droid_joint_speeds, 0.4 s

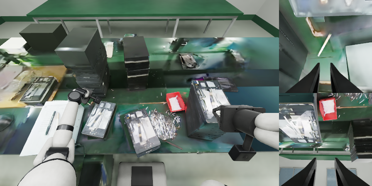R joints 50 81 120 -136 25 -66 -92, 277 -253 412, 64 -3 -77, 3 100 -2, 27. L joints -15 31 0 -85 -79 -16 -79, 542 414 69, 18 35 -92, -96 27 -9, 16. Camera 115 15 751, 58 0 -81, 0 -100 -1

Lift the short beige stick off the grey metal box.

[0.00, 0.00, 0.00, 0.00, 0.00, 0.00, 0.00, 0.69, -0.11, -0.07, 0.01, 0.34, -0.08, -0.40, 0.18, 0.81]
